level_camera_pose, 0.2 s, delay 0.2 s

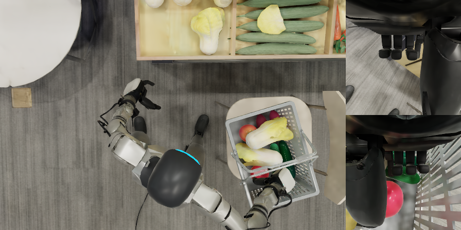R 355 1462 -348, -40 88 27, 88 29 37, 82, tips -60 59 185, -64 156 191, -53 90 120, -71 98 115, -89 105 108. L -115 1577 -19, 79 61 -7, 26 -43 -86, 107, tips -27 -42 191, -29 -165 198, -30 -90 129, -51 -94 125, -70 -101 123. Camera 1731, -2 100 -7, 100 2 0
R589866163460588527588529537082t500500500i500500500m500500500r500500500l500500500 L471894245579561493526457414107t500500500i500500500m500500500r500500500l500500500

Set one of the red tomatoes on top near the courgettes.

R587868162459588525588531537090t500501500i500499500
